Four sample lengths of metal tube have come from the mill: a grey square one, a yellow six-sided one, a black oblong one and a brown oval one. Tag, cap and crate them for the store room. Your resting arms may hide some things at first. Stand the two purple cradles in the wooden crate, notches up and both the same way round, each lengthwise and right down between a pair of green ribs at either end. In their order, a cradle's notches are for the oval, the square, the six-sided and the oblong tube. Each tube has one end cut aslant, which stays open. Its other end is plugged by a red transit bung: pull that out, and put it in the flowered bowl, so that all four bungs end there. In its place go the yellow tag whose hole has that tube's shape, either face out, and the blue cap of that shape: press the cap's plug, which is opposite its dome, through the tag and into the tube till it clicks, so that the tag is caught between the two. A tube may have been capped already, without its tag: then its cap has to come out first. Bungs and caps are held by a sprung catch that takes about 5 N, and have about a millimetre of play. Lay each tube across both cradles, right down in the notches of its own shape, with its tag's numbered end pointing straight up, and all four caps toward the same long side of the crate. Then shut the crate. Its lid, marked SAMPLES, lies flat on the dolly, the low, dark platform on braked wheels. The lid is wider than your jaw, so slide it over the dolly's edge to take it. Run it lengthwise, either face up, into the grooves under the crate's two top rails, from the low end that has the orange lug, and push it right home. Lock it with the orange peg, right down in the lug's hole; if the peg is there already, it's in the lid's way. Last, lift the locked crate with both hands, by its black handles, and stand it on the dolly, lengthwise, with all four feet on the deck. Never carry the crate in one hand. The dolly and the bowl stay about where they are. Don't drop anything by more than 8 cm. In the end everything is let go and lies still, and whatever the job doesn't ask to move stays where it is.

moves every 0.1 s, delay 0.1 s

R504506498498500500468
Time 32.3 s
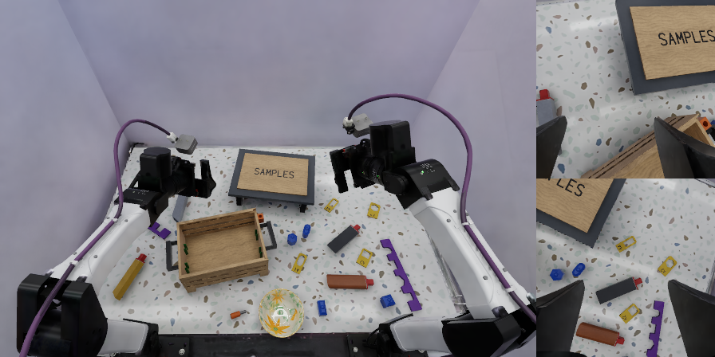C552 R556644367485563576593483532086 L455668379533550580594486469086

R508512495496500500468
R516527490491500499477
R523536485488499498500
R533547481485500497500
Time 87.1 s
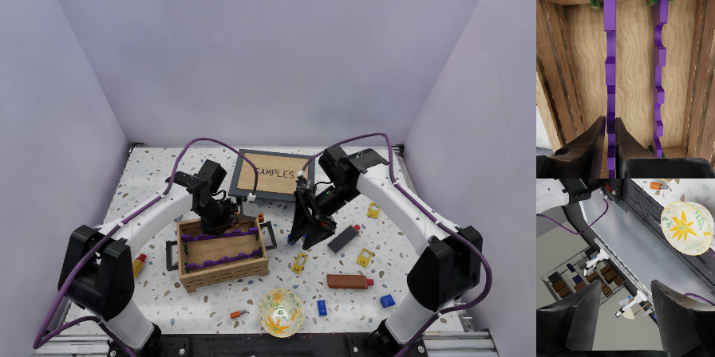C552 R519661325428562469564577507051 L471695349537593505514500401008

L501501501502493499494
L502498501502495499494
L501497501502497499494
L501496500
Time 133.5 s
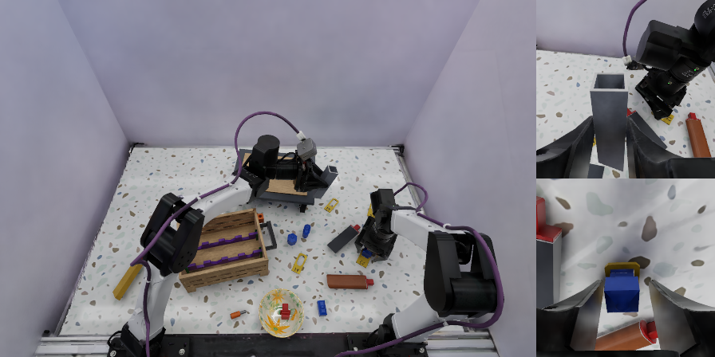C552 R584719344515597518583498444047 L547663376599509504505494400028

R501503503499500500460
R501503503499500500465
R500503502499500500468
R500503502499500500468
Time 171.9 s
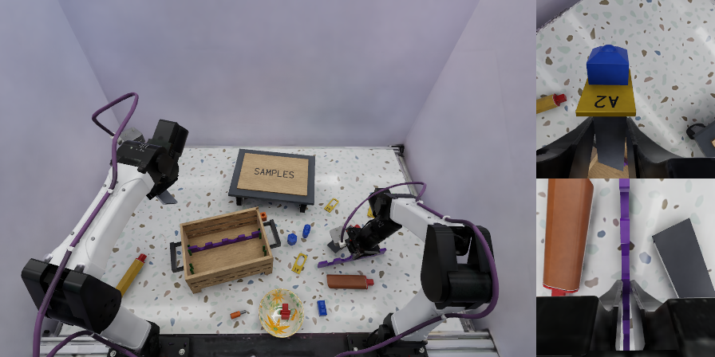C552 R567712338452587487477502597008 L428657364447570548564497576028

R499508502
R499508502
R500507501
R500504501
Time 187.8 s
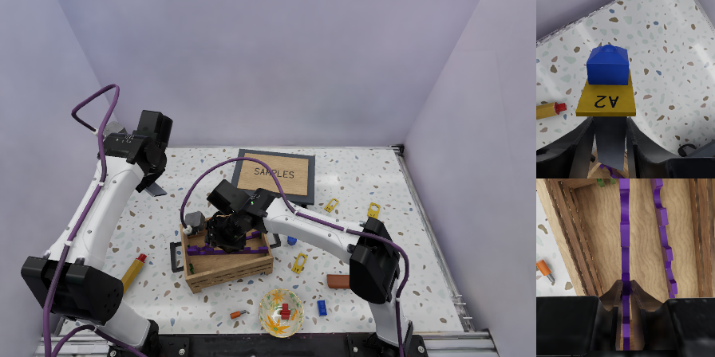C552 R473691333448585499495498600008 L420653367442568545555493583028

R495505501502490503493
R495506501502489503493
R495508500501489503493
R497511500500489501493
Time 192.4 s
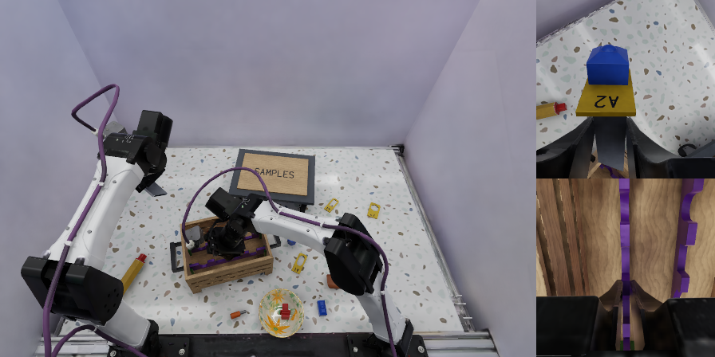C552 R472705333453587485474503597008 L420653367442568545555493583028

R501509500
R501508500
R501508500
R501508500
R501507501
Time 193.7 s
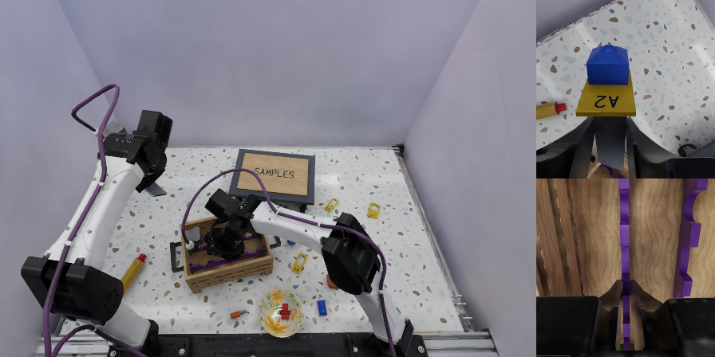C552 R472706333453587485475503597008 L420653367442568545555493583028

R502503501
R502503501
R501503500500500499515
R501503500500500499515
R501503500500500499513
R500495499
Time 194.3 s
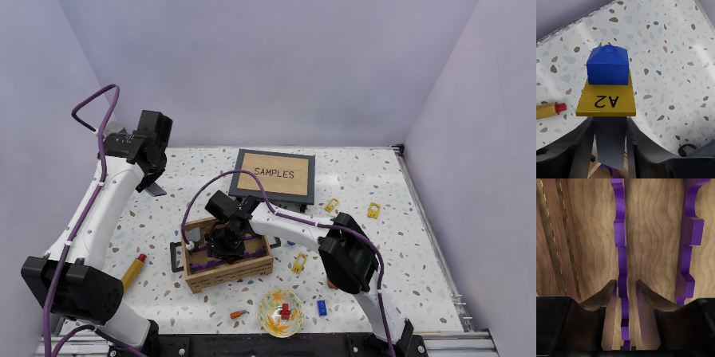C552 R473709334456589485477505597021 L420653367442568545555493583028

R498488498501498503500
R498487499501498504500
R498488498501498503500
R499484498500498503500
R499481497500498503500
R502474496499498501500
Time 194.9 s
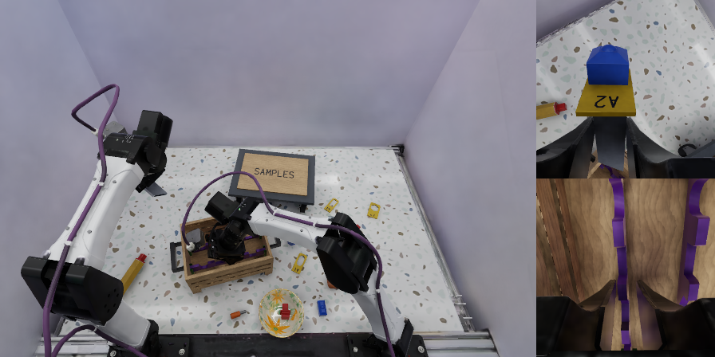C552 R473710334456589486478505597021 L420653367442568545555493583028

R505468494497498500500
R506456498497502500500
R508446503498506502500
R519441513497517502500
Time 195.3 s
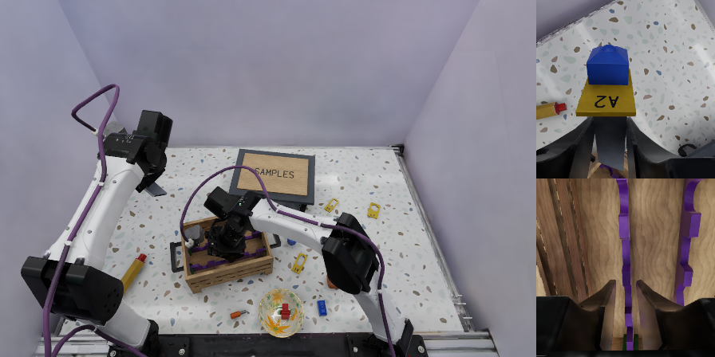C552 R473703333457589485478505597021 L420653367442568545555493583028

R530441523496528502500
R548451536495541502500 L510504498498505497490
R560461545494549501500 L521509495497510495490
R571473546494550499500 L542519488493520490490
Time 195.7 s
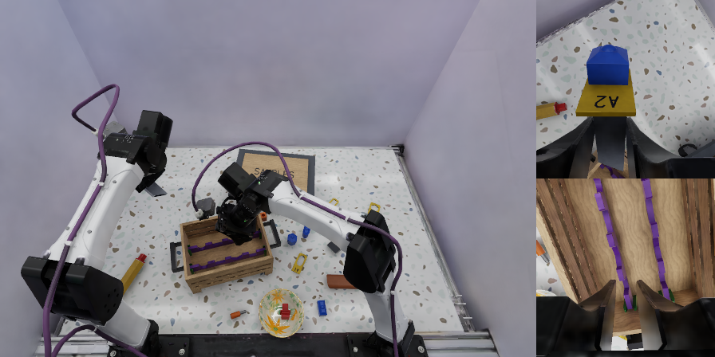C552 R483687342451587495503507600021 L420654367443569544556493583028

R573482546495547499500 L562526482492529485490
R563488539496538499500 L583531472490538480490
R554491533498531499500 L595534466489543477490
R537491524500521500500 L594536461488543478490
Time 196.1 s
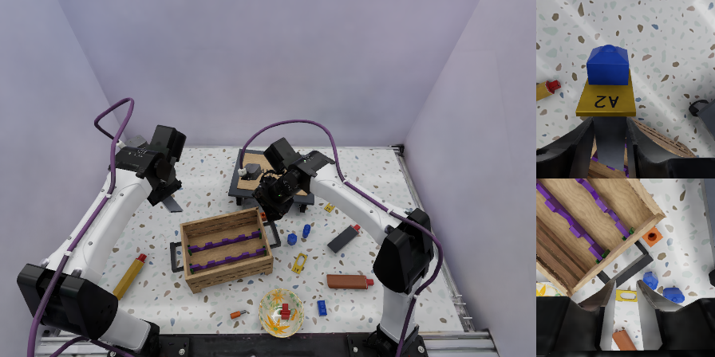C552 R506680357453587513547512588021 L435663360462579548574495567028

R525494516500514500500 L590537460488540480490
R513496508500508500500 L574534463489534485490
R506498504500504500500 L561530465490528489490
R502499502 L543521474493520492490
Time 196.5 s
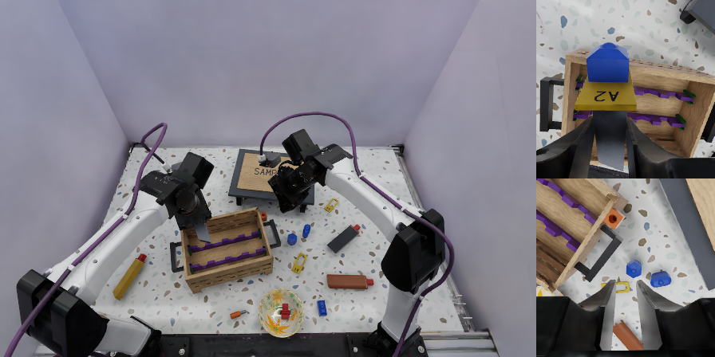C552 R513678362455587519559512580021 L458676347492590544592490537028

L530514480495514494490
L519505489498508495490
L513500494499505496490
L511498496500504496490
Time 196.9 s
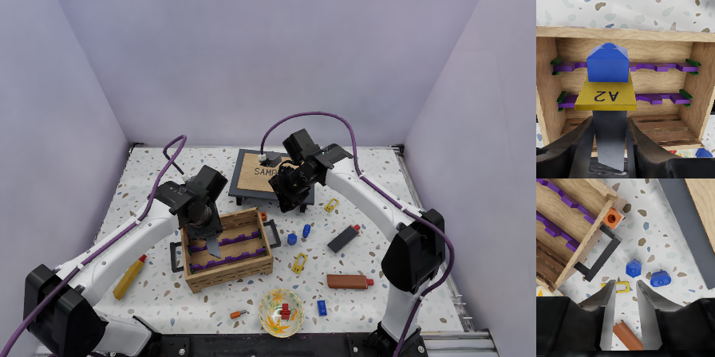C552 R514678362455587520559512580021 L465681341499592539596490526028

L510497496500503496490
L510497496500503496490
L509498496500503496490
L508498497500503496490
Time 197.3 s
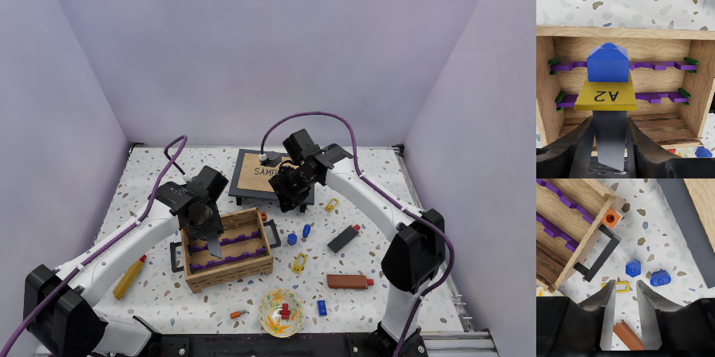C552 R514678362456587520560512579021 L466681341500592539596489525028

L505499498500502497490
L503500499
hold
hold
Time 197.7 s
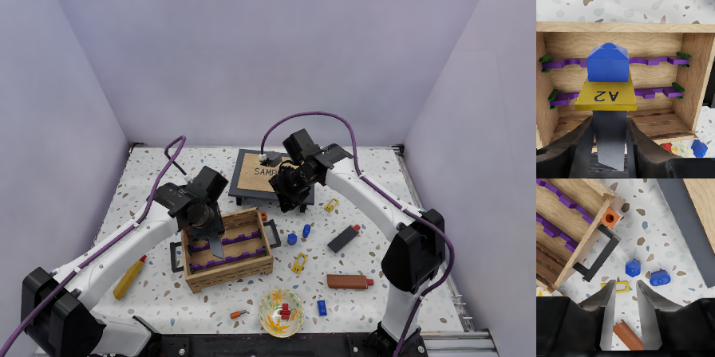C552 R514678362456587520560512579021 L468681341504592539596486524028

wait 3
L500502501
L500505503
L500511504500499501490
L500517505499498501490
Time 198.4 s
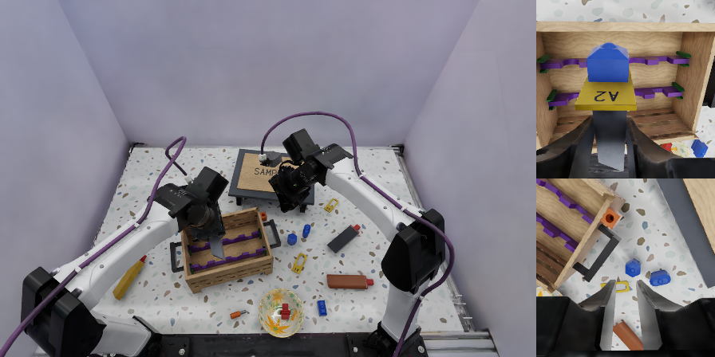C552 R514678362456587520560512579021 L468681341504592539596486523028

L499526504496498503490
L499531503495498504490
L499528504495498504490
L498527502494498504490
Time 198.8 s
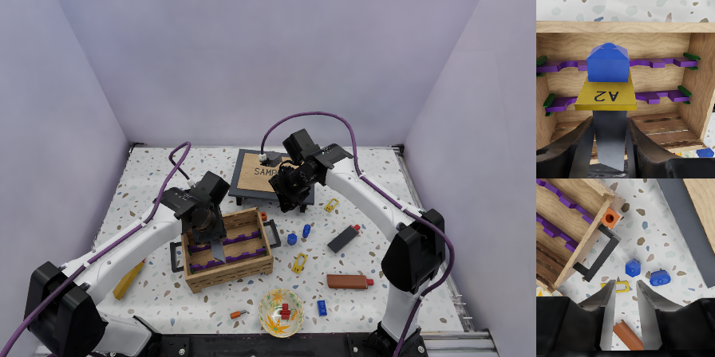C552 R514678362456587520560512579021 L468687341502593537597488523028

L499522503495498504490
L498521502495498504490
L498520501494498504490
L497519500494498504490
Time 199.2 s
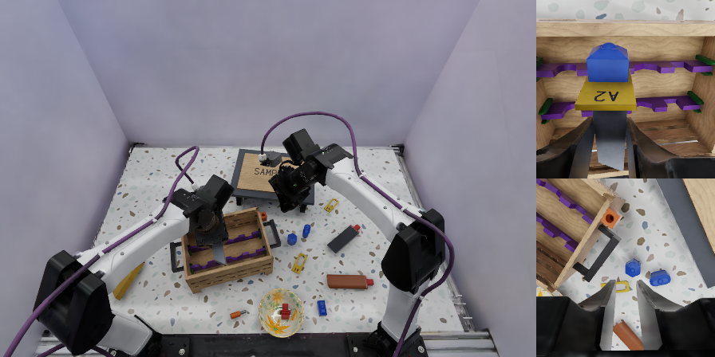C552 R514678362456587520560512579021 L468693341500594533597491524028

L497517500495498504490
L497516500495498503490
L496516500495498503490
L496515500495498504490
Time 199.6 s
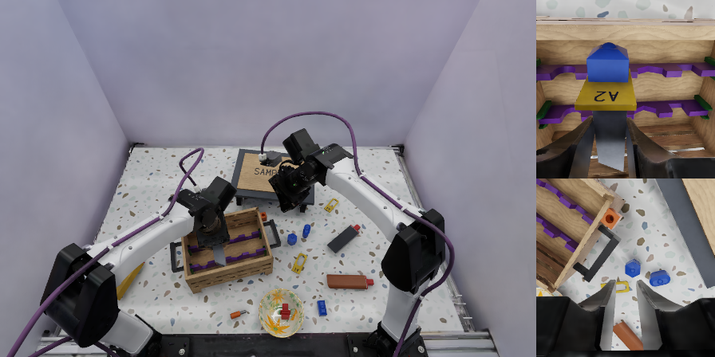C552 R514678362456587520560512579021 L468696341498595531597494524028

L496515499495498504490
L496513499495498503490
L496510499496498503490
L496508499497498502490
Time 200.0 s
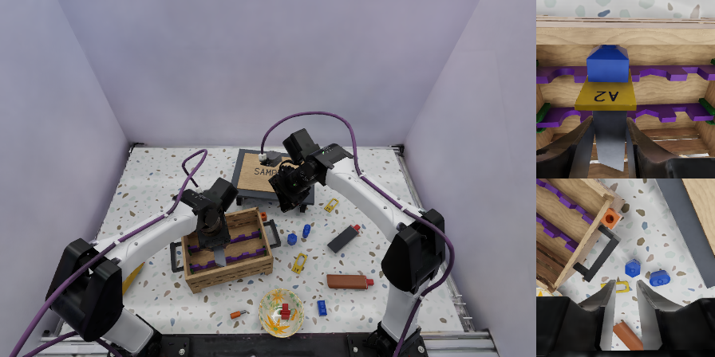C552 R514678362456587520560512579021 L468698341497596529597496524028

L496507499497498502490
L496507499497498502490
L496507499497498502490
L496507499497498502490
L496505499498498502490
L497502499
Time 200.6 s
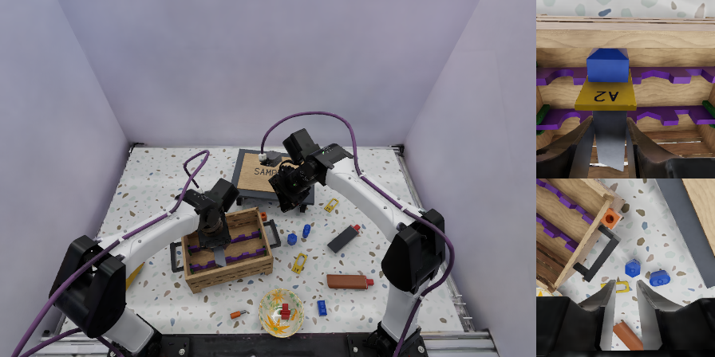C552 R514678362456587520560512579021 L468700341496596527597497524028

L498500499
L498499499
L498499499
L498499499
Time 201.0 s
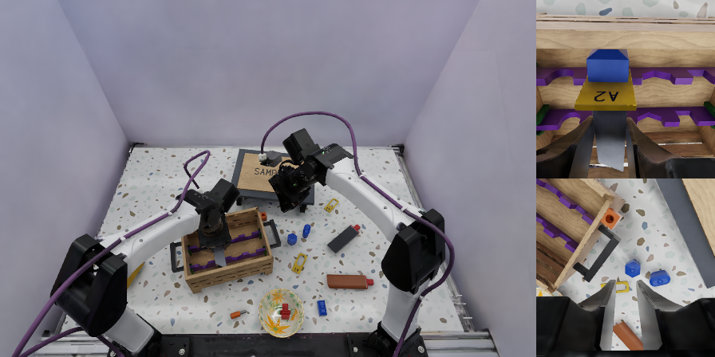C552 R514678362456587520560512579021 L468700340496596526597498525028

hold
hold
hold
hold
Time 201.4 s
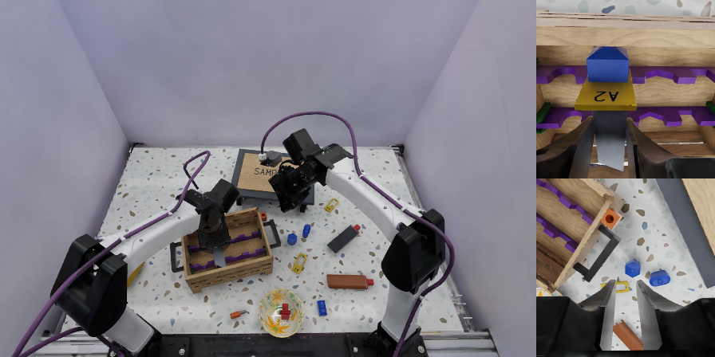C552 R514678362456587520560512579021 L467700340495597525597498525028

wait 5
L501501501
L501503502499501500490
L501507502
L502511503498501501490
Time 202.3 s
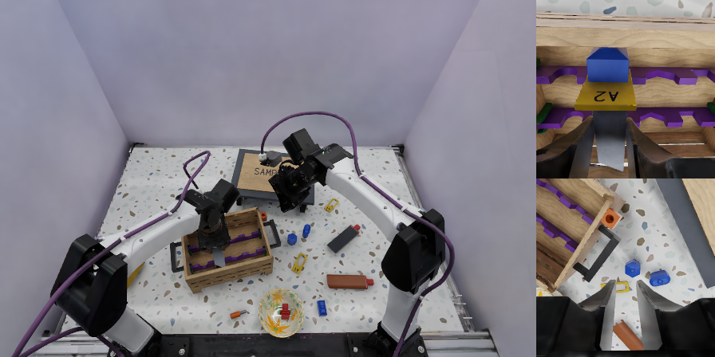C552 R514678362456587520560512579021 L467700340494597525597499525028

L502511503
L502511503
L502510503499500500490
L501511502499500501490
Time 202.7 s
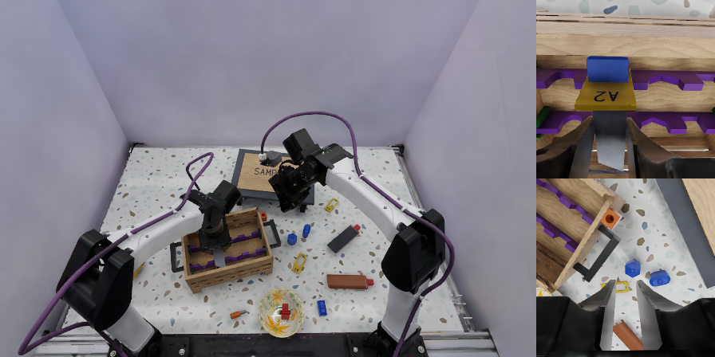C552 R514678362456587520560512579021 L467703340493597524597501525028

L500512501
L500512500498500501490
L500510500
L500509499
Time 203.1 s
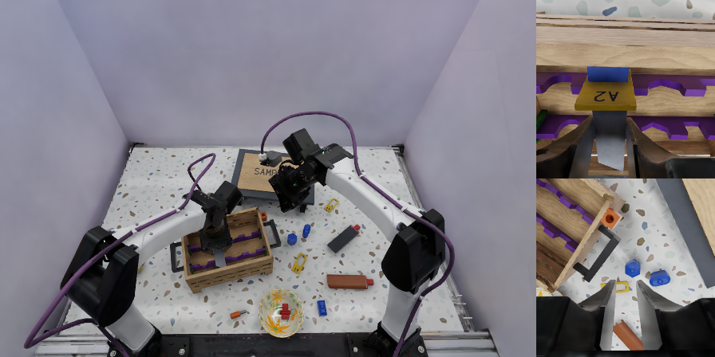C552 R514678362456587520560512579021 L467704341492597522597502525028

L499508499
L499507499
L500506499
L500506499
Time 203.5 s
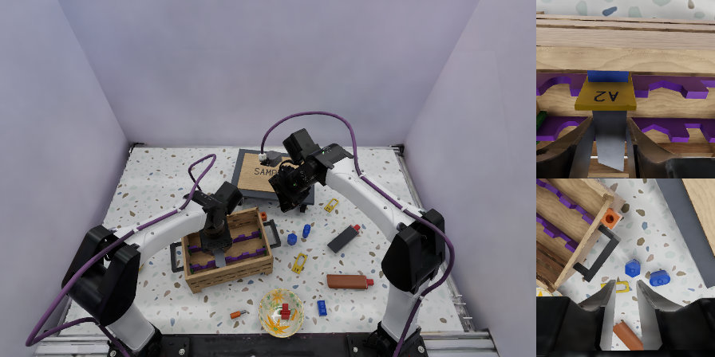C552 R514678362456587520560512579021 L467705341492597522597502525028

L500506499
L499505499
L499504499
L500504499
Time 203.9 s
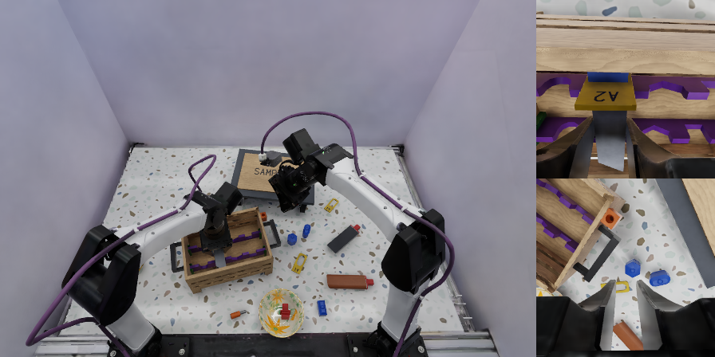C552 R514678362456587520560512579021 L467706340492597522597502525028

L500504500499500501514
L500504500499500501510
L500504500499500501510
L499502499
hold
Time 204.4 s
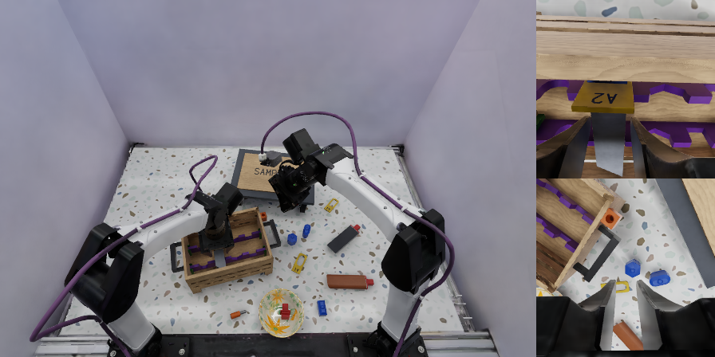C552 R514678362456587520560512579021 L467707341491597521597503525038

hold
L499495498
L499492497499500500500
L497483495498500501500
L496474493497500501500
L496457499501503500500
L496443505505505499500
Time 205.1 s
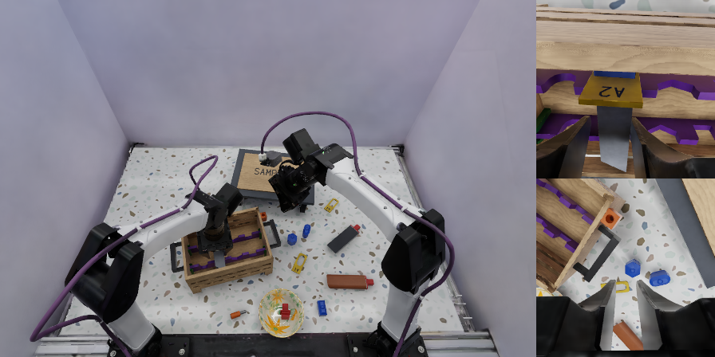C552 R514678362456587520560512579021 L466705339489598518597506525038

L485428511513514500505
L474420514518523503505
L458418518527530508500
L449419522533534512500
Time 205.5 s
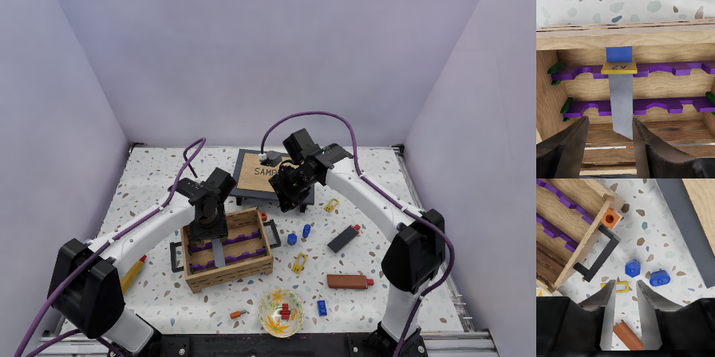C552 R514678362456587520560512579021 L463688342493595530599503515042

L441436517534531517500
L437455513532528521500
L435488501523523527500
L435508496516520530500
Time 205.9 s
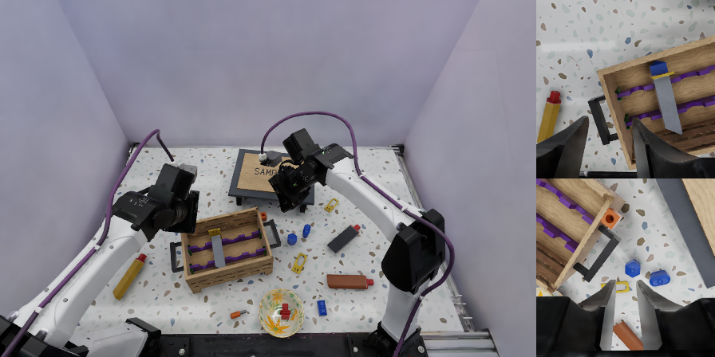C552 R514678362456587520560512579021 L445671344493580559599514493042

L437525489509517532500
L438533485505516532500
L444540479502512529500
L449544474499510526500
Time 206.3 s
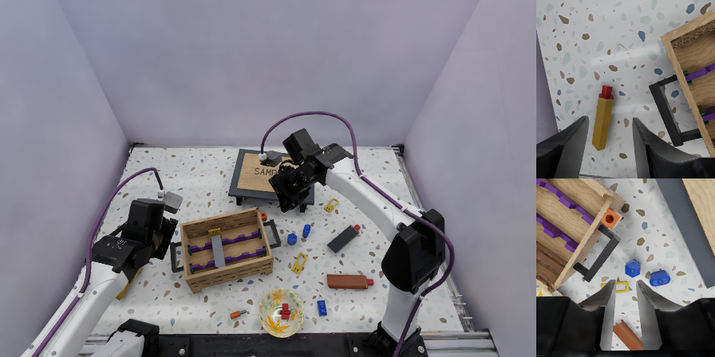C552 R514678362456587520560512579021 L424684336479575563589541482042

L460542475498507520500
L468538477497504515500
L480527485499502510500
L487519490500501506500
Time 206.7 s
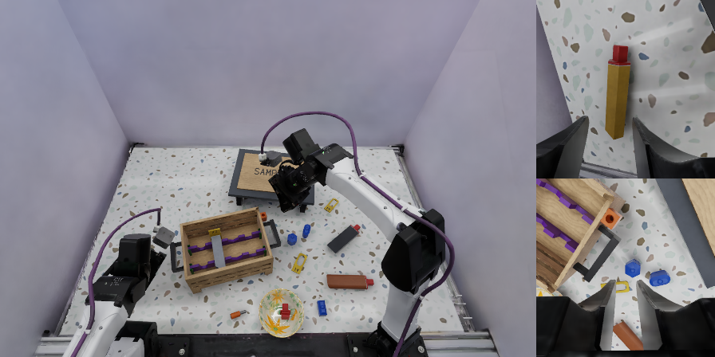C552 R514678362456587520560512579021 L410701323467575558580555475042

L494507499502502504500
L497499504503502502500
L499494507504502501500
L500493508504502501500
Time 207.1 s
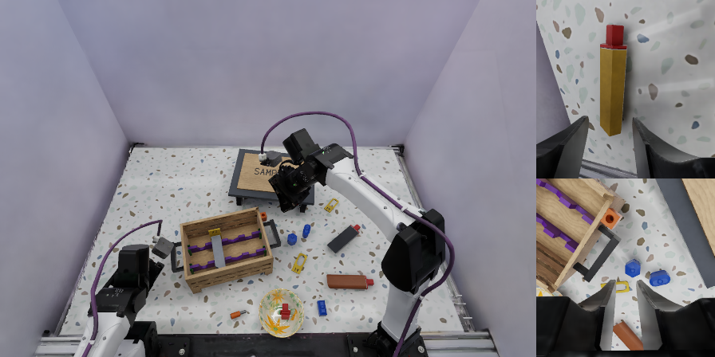C552 R514678362456587520560512579021 L408706320464574557578557475042

L500494507504502501500
L501494507503502500500
L501495507503501500500
L501497505
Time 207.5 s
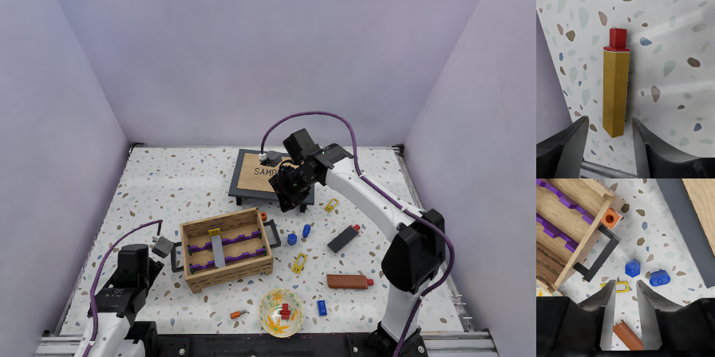C552 R514678362456587520560512579021 L408705321464573558577558475042

L501497504
L501498502
hold
hold
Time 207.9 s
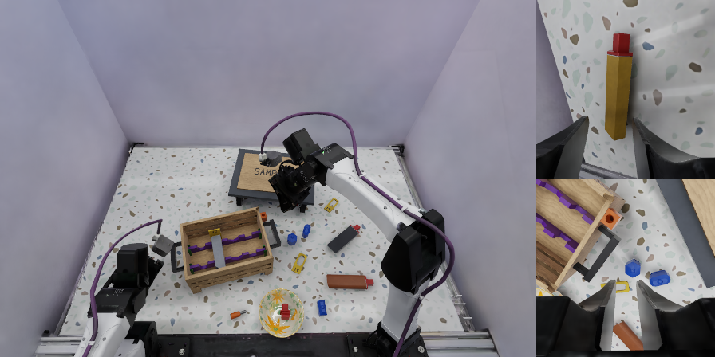C552 R514678362456587520560512579021 L408704322464572559577559476042

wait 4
L499500504
L498501506500498500500
L496506510497497500500
L494509513495496500500
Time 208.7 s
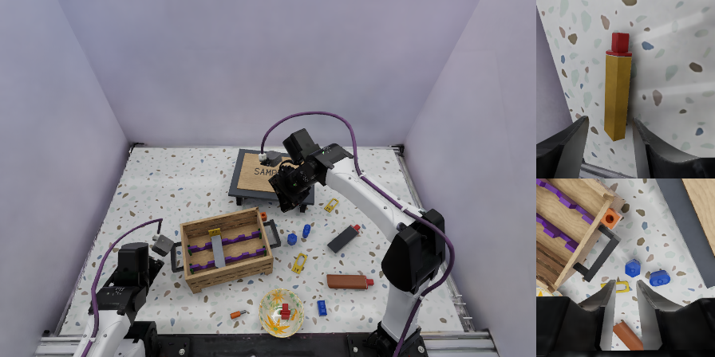C552 R514678362456587520560512579021 L408705322464573557577558475042

L492511513492495499500
L491510513492495499500
L492507512494496499500
L495504510497498500500
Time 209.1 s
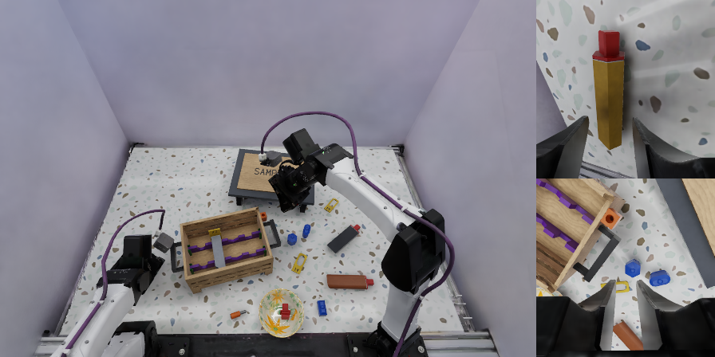C552 R514678362456587520560512579021 L406712323462581544579553470042

L496502509498499500500
L497503506496499500500
L496505505495499500500
L495505504494499500500
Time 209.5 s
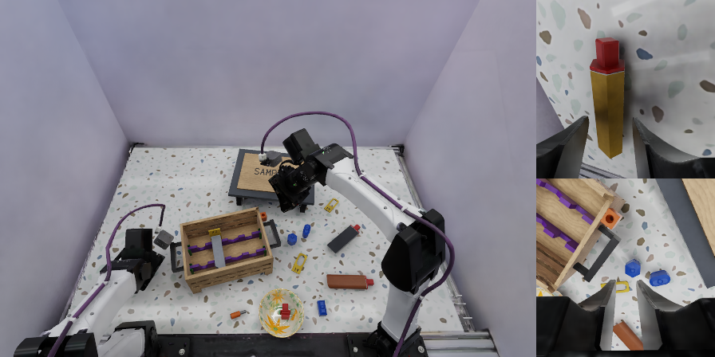C552 R514678362456587520560512579021 L405714325462584539580551469042

L495505503495499500500
L496505502495499499500
L498503501497500500500
hold
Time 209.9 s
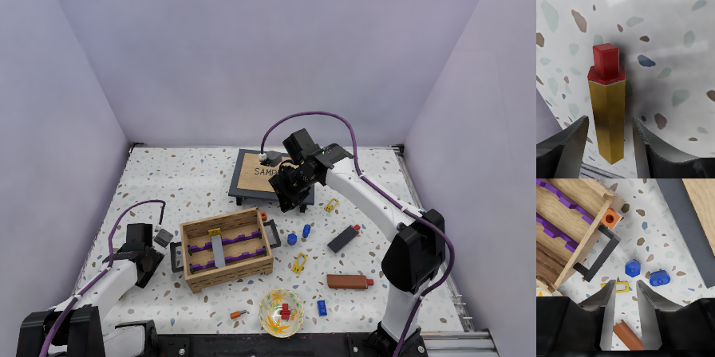C552 R514678362456587520560512579021 L403716326462586534581549467042

hold
hold
hold
L499499500499500500460
L499499500499500500460
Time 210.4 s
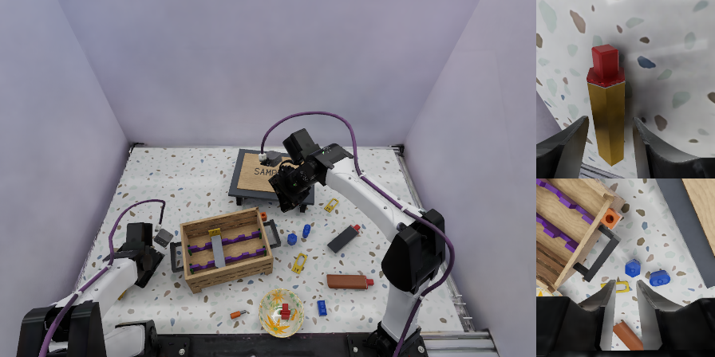C552 R514678362456587520560512579021 L403716326461586533581549467036

L500500500499500500472
L499500498499500500472
L499500498499500500472
R494495500499505504520 L500497497
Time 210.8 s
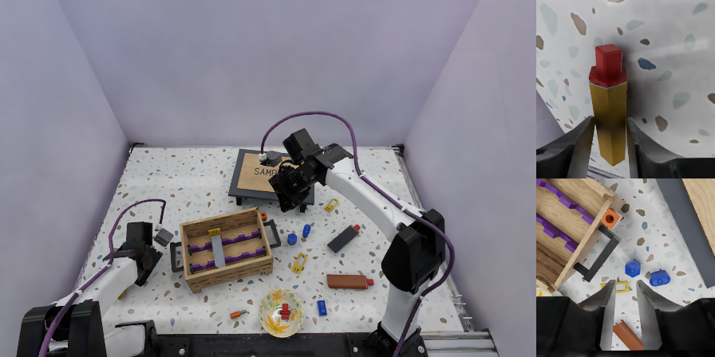C552 R514678362456587520560512579021 L403716326462586533581549466030

R488489501498510509520 L500495495498499500490
R475474506496523520514 L503488496498500499490
R464460512495533529500 L504481498
R453443515493541540500 L511469513506503496490
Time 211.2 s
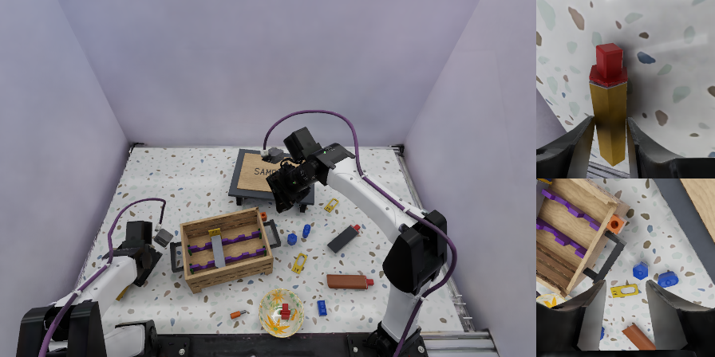C552 R511674362452584524568519571041 L403714326462587531581547465030

R447432515490544548500 L516460526512504494490
R452437511492541545500 L527452540518508491490
R460444510495538540500 L536447548522511489490
R469459504497529530500 L545441551525514487490
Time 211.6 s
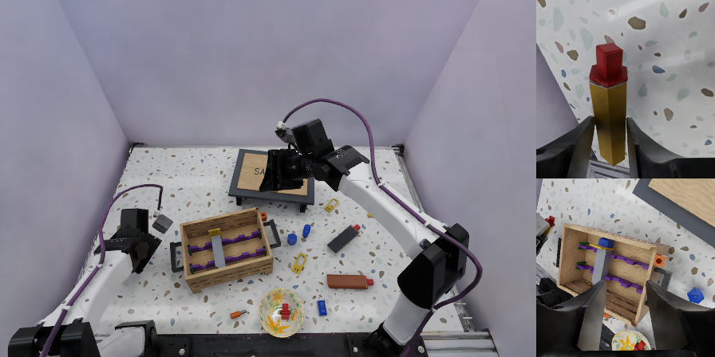C552 R500656365436564542576551540041 L407702334467584543581548466030

R476472501498522522500 L550435552527515486490
R483484499499514514500 L555430548528517485490
R487494498500508508500 L558428544528518485490
R492500501500505504500 L568431541527523482490
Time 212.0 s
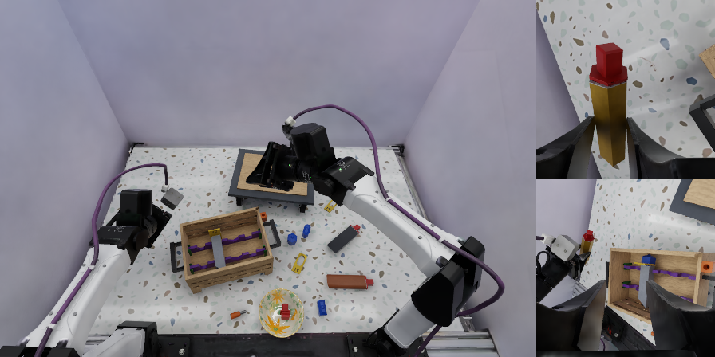C552 R493646362432551552570567525041 L419683349484574565580548465030

R495504503501504502500 L576433540527527480490
R496504505501504501500 L589441536525532478490
R497505505501503500500 L599447531523536477490
R497504505502503500500 L601461522518537479490
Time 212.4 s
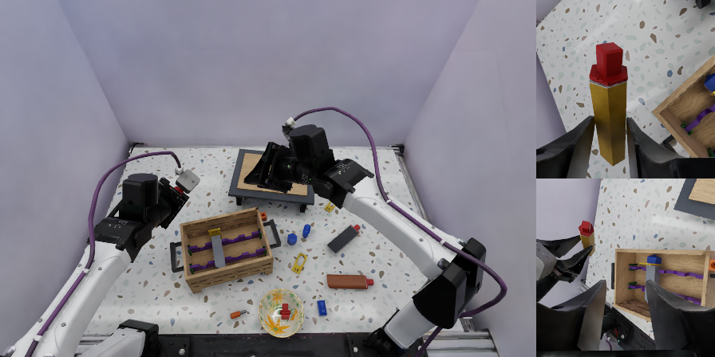C552 R492646361432551553569569523041 L439668359513559580577545454030

R497504504 L599472514513536481490
R497504504 L584479505510529485490
R498504503 L571482500508524487490
R499501503 L552482499507517489490
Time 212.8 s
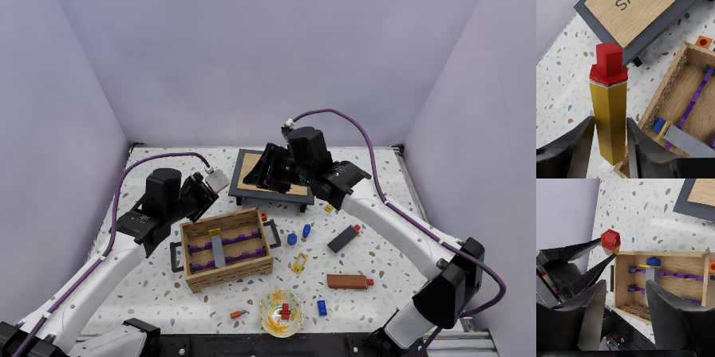C552 R491646362433550554569568523041 L465666362545551573564539434030

R500500502 L538483500506512491490
L525484501505507493490
R500502500 L519483502505505493490
R500502499 L515482503505504493490
